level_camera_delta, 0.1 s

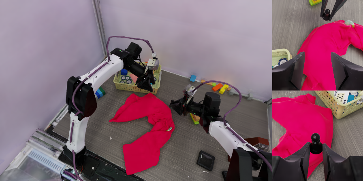R 196 676 390, -76 28 59, 63 5 78, 24. L 86 603 458, 84 46 -29, -28 -9 -96, 49. Camera 803, 0 82 58, 100 0 0

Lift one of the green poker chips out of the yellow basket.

R540483501512522502494 L482503538500469504501
